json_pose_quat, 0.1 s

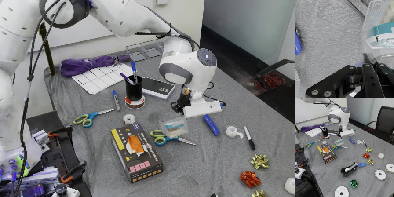R 623 -111 124, 3 33 -94, -98 19 3, 4. Camera 113 -830 882, 35 71 -61, 90 -45 -1
{"arm": {"position": [0.623, -0.111, 0.124], "rotation": [0.120, -0.626, 0.761, 0.120], "gripper": 0.004}}

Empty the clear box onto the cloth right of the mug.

{"arm": {"position": [0.619, -0.148, 0.126], "rotation": [0.076, -0.617, 0.780, 0.072], "gripper": 0.000}}
